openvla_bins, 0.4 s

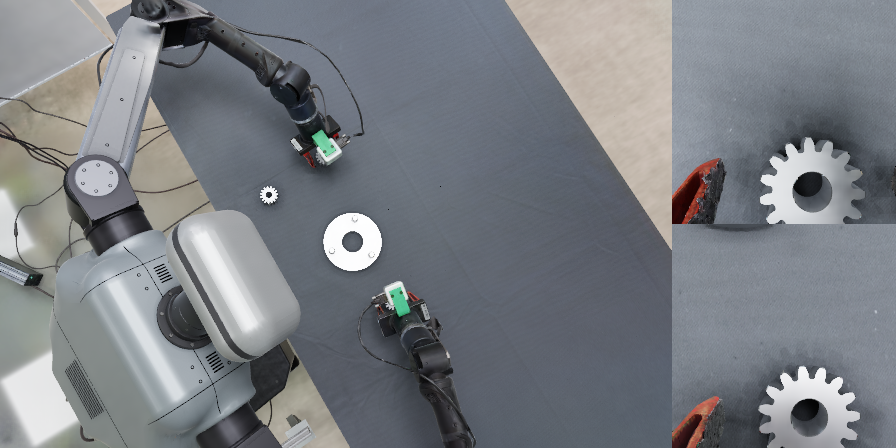R 134 179 1178, -18 -37 91, 93 -37 4, 65. L -27 -164 1221, 28 50 82, -82 56 -6, 64. Camera 1231, 0 -11 -99

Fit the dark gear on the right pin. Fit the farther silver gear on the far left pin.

129 130 134 127 128 127 193 129 128 131 127 128 131 193
